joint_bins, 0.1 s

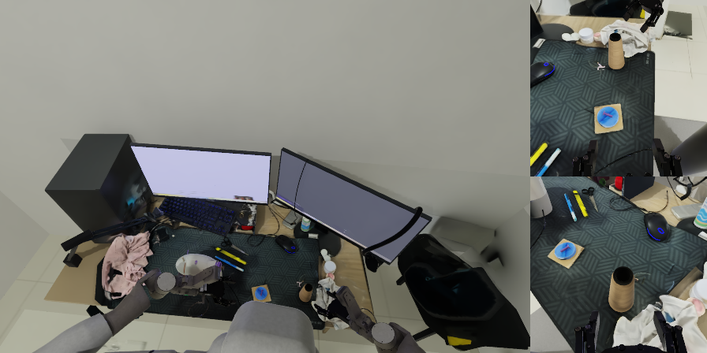R joints 32 106 -83 -133 55 -9 2, 293 -220 120, 57 59 -58, 72 -70 0, 66. L joints 52 82 -27 -129 -46 8 -41, 276 132 169, 14 -83 -55, -99 -17 0, 66. Camera -45 16 1168, 68 3 -73, 8 -100 3

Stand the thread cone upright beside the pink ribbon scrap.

done
